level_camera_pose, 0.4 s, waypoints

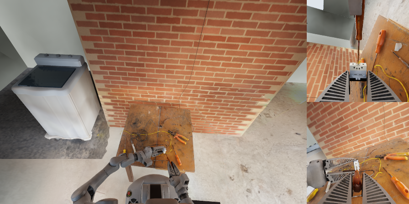R 151 1143 471, -25 21 94, 90 40 15, 23. L 97 1170 595, 87 29 41, -19 94 -28, 40. Camera 1293, 1 71 70, 100 -2 0
R538786368475521594590540515023 L524793399587529541481594472040

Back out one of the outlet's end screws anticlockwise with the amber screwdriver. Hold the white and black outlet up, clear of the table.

R538785368475521594589544514012 L524793399587529541481594472029
